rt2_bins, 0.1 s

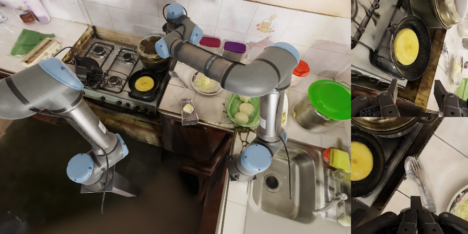R 630 -50 362, 12 2 -99, 22 -97 1, 0. L 556 372 287, 25 -76 -60, 11 -60 80, 50. Camera -186 -11 1160, 46 -3 -89, -6 -100 1

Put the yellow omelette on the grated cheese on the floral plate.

0 133 145 115 128 131 129 255 134 121 113 122 130 128 109
